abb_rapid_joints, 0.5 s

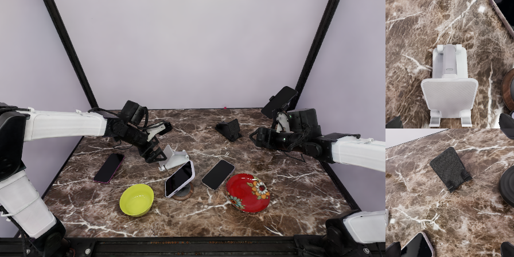R joints 23 69 36 -3 -5 23, 333 -264 145, 73 35 -58, 15 -92 -37, 95. L joints -32 97 63 -24 19 27, 325 133 99, 26 -54 -80, -90 -43 0, 95. Camera -179 -7 635, 76 1 -65, 0 -100 -2
T_ROB_R: MoveAbsJ [23.2,68.8,35.8,-3.1,-5.1,23.3], vmax, fine, tool0;
T_ROB_R: g_MoveTo 95.0;
T_ROB_L: MoveAbsJ [-32.0,97.3,63.3,-23.5,18.5,27.0], vmax, fine, tool0;
T_ROB_L: g_MoveTo 94.6;

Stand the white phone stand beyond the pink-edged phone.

T_ROB_L: MoveAbsJ [-33.9,104.3,64.8,-17.7,17.3,25.4], vmax, fine, tool0;
T_ROB_L: g_MoveTo 95.0;
